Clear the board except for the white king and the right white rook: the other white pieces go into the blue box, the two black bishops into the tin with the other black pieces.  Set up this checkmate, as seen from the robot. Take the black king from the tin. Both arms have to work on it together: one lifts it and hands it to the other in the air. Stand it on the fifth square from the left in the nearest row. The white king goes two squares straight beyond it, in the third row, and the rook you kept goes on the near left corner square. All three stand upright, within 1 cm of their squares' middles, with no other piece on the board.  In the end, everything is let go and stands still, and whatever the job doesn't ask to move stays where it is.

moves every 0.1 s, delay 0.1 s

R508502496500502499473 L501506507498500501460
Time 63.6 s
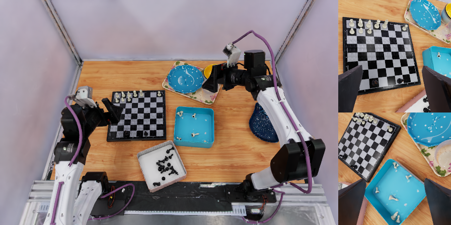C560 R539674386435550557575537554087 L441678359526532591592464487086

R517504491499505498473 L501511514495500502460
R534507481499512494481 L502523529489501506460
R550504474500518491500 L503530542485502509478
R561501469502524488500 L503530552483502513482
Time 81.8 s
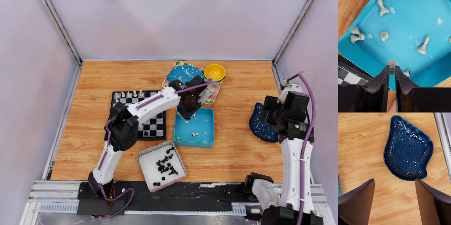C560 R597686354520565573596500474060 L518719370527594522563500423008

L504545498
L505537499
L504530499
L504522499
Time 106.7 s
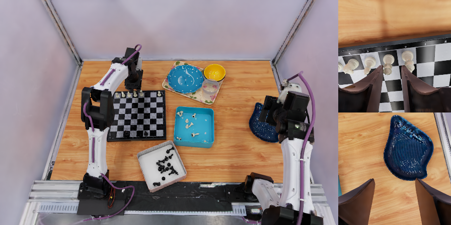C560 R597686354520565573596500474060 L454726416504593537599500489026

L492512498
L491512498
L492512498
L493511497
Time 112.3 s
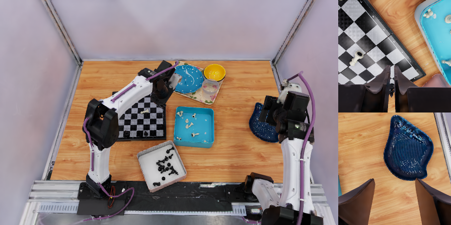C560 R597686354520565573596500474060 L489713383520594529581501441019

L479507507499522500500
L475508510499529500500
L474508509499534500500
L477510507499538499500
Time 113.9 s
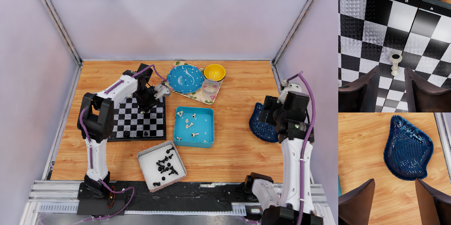C560 R597686354520565573596500474060 L469728390529595511528503404035

L501520498496503497500
L501518497496503497500
L501517497496503497500
L501516496496503497500
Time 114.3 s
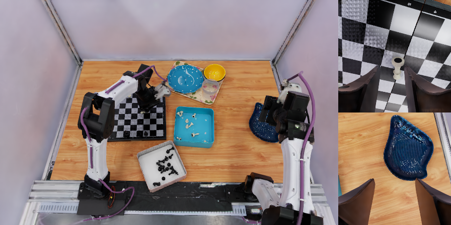C560 R597686354520565573596500474060 L470729391529595512528504404035

L500516496495503497500
L500515496496502498500
L499510497497501499500
L500504498
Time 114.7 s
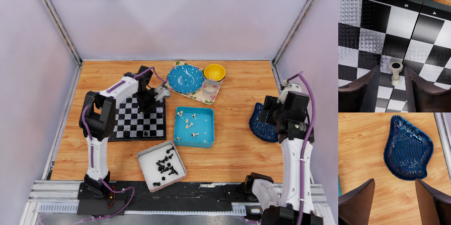C560 R597686354520565573596500474060 L470733390531595508526500403035

L501498500
L501498500
L503496499
L506495498
L506495498500500499465
L505495498500500499465
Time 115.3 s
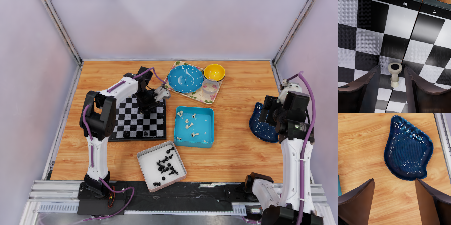C560 R597686354520565573596500474060 L470734389531595507526499403028

L504495499500500499478
L503495499500500500483
L504495499500500500483
L504495499501500500483
L501486499
L499477498
L498459497501498500490
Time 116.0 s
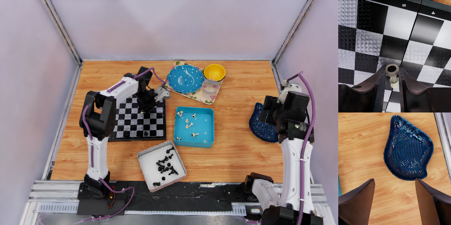C560 R597686354520565573596500474060 L470734389531595507526498403017

L499440497501497500490
L524433493503493499490
L548435486504489498490
L570453476503486499490
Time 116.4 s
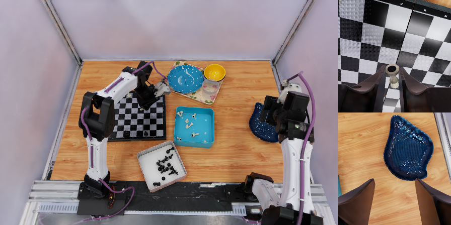C560 R597686354520565573596500474060 L472723389532595507528498404017

L581471472501483500490
L579483476501479501490
L575491484501476501490
L573500487500475502490
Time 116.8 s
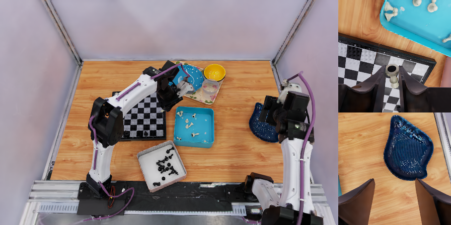C560 R597686354520565573596500474060 L500713379535593511534499406017

L573503487500475503490
L568505487501477503490
L562507487502479502490
L543517490502483503490
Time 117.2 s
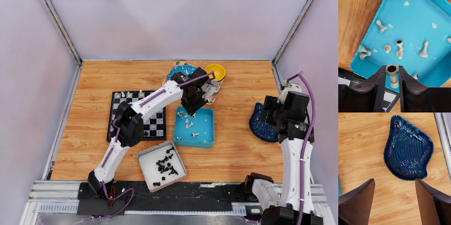C560 R597686354520565573596500474060 L526715374534593515547497412017

L528526495502487503490
L511535501502490504490
L504539506503492503490
L502535510504493501490
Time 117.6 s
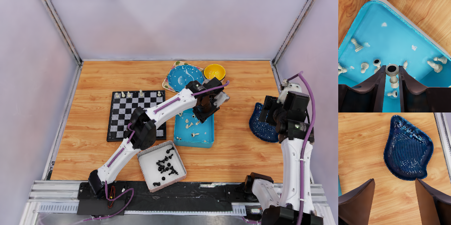C560 R597686354520565573596500474060 L535724369530594515554496416017

L503530510505494500490
L506519512506495498490
L506512513507496498490
L505506512506496498490
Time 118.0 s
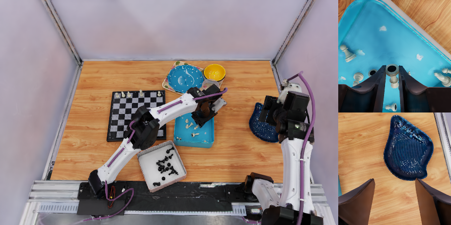C560 R597686354520565573596500474060 L535733369528595514555496417017

L503503510506496499490
L502501510505496500490
L501500509505496500490
L501499508505496500490
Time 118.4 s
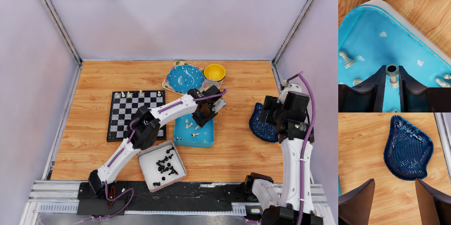C560 R597686354520565573596500474060 L535735370529594515555496417017

L501499508505496500490
L500499507504497500490
L500499505503498500490
L500498502
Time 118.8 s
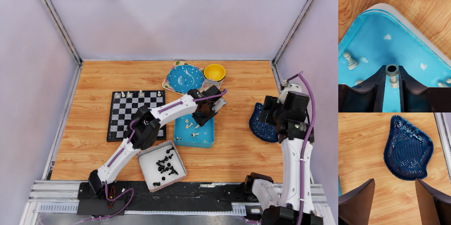C560 R597686354520565573596500474060 L536735371529594519557499418017

L500498501
L500498499
L501496499
L501496499
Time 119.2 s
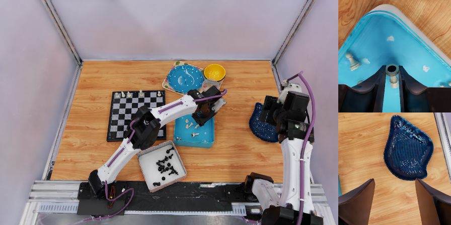C560 R597686354520565573596500474060 L535736372528594520558500419017

L501496499
L501496499
L501496499
L501496499
L501496499
L501496499
L501496499
L501496499
L501496499
L501496499
L501496500
L500497500
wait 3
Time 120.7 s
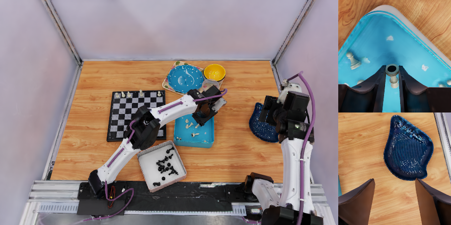C560 R597686354520565573596500474060 L536735372529594521558500419017

hold
hold
L499500500500500501514
L499500500500500501509
L499491500500500501508
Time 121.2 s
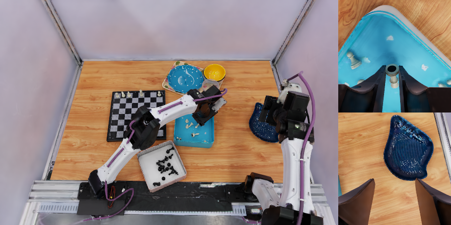C560 R597686354520565573596500474060 L535735372529594521558500419027

L499482499
L499464499500498500500
L500449500500497499500
L485439505500492499500
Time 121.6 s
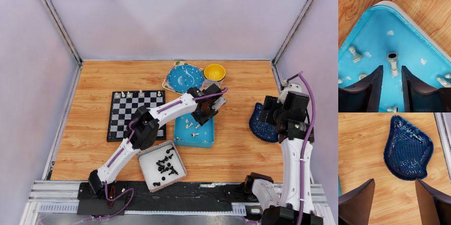C560 R597686354520565573596500474060 L535730371528594520558500419026

L468438508500487500500
L439461516497480503500
L419475528498475504500
L406491539498470503500
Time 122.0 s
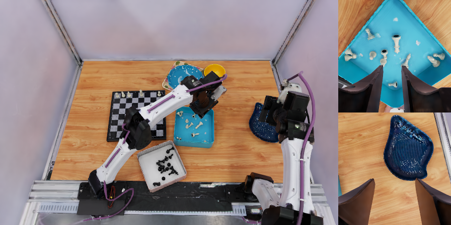C560 R597686354520565573596500474060 L526711373528593523566498425026

L406501546500468502500
L415506547502469500500
L422508546503470500500
L423507544503471500500
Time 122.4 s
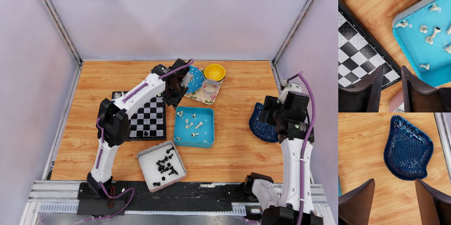C560 R597686354520565573596500474060 L496710384517595527586499449026

L421505545504470500500
L418505544504471500500
L416505544503472500500
L419507542503476500500
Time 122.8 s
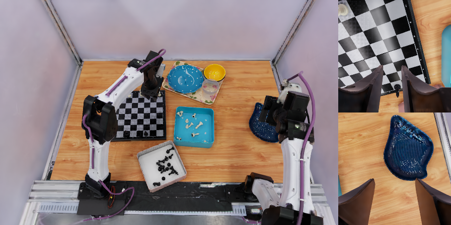C560 R597686354520565573596500474060 L474711394510594532596499472026

L422510540502478501500
L435516537502485501500
L446522535501491501500
L466536535501496501500
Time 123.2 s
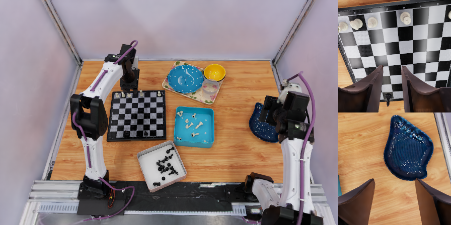C560 R597686354520565573596500474060 L451710403503594535600499494026

L480550535
L491553529
L496550524
L496540519
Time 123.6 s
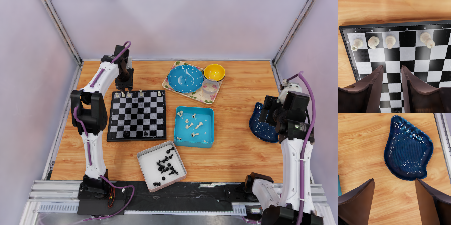C560 R597686354520565573596500474060 L445719411501593536600500497026

L495534515
L495530511
L494529507497500501500
L494527504496500501500
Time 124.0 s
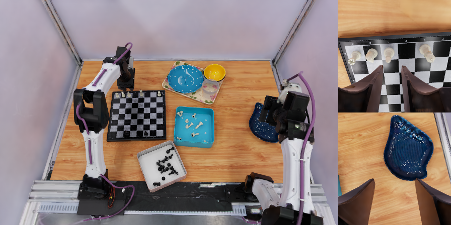C560 R597686354520565573596500474060 L445722414501592539600500496026

L494526503496500501500
L494525503496500500500
L494524503496500500500
L494522503496500501500
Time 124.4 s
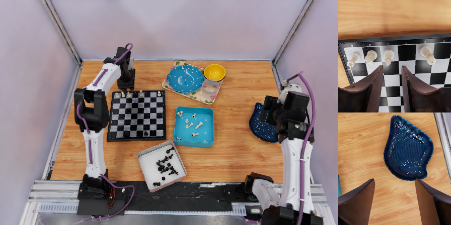C560 R597686354520565573596500474060 L445724415501593538600500496026

L495515502
L498504503
L500494504
L501492504503500499500
